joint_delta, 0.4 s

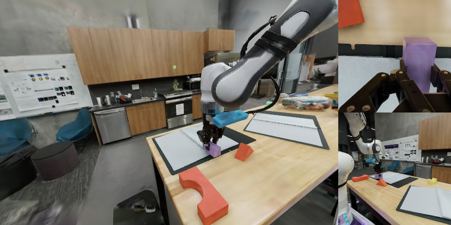R joints 9 -6 6 -146 0 140 25, 435 117 52, 0 1 -100, 17 99 1, 31. Camera 152 499 369, 81 -51 -30, -56 -82 -10

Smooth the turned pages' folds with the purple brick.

R500512504494494517525469
